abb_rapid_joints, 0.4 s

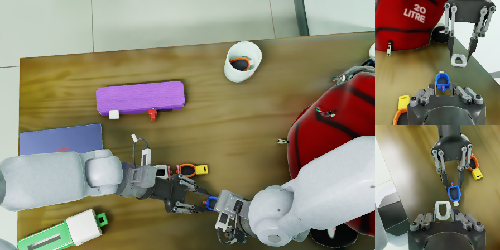R joints -119 -67 65 141 122 -19 25, 220 -62 73, 9 19 -98, 91 -41 0, 36. L joints -32 -48 113 -106 -57 -18 22, 270 -24 31, -23 -80 -55, -97 24 6, 32. Camera 121 43 1229, 28 -2 -96, -9 -100 0
T_ROB_R: MoveAbsJ [-118.8,-67.1,65.0,140.8,121.7,-19.5,25.3], vmax, fine, tool0;
T_ROB_R: g_MoveTo 36.0;
T_ROB_L: MoveAbsJ [-31.7,-48.5,113.2,-105.8,-57.0,-17.9,21.6], vmax, fine, tool0;
T_ROB_L: g_MoveTo 32.3;

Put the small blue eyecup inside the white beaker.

T_ROB_R: g_MoveTo 0.0;
T_ROB_L: MoveAbsJ [-36.6,-50.1,104.2,-111.1,-80.7,6.0,6.0], vmax, fine, tool0;
T_ROB_L: g_MoveTo 0.0;
